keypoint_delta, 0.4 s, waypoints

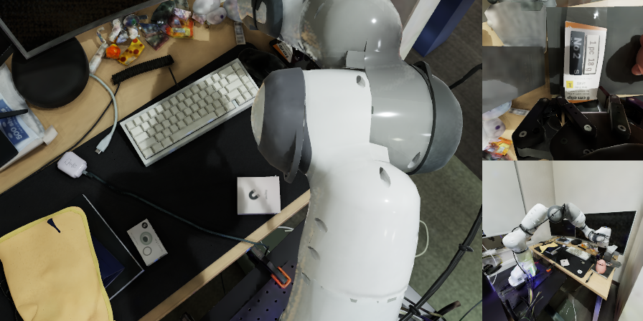R 116 898 633, -3 100 0, 50 1 -86, 60. Camera 936, 0 93 36, 100 0 0

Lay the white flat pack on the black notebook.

R502513507526501464486498533
